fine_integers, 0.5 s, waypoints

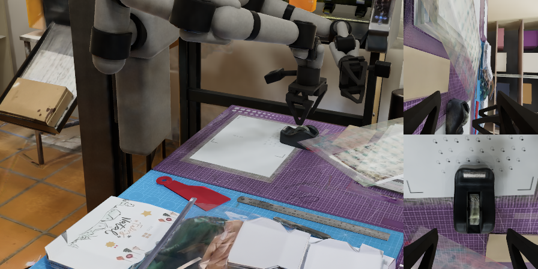R 462 25 83, -1 0 -100, 15 99 0, 72. L 571 194 101, 39 -89 -25, 1 -27 96, 59. Base. Camera 745 -1470 738, -32 85 -43, 94 35 0
46215,2521,8265,-2382,-31228,14,7216,57051,19398,10116,18149,2884,3599,5857,0,0,0

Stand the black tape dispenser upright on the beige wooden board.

46087,2885,8672,-2269,-31285,-29,7335,58796,18461,5272,16240,4180,3740,5829,0,0,0
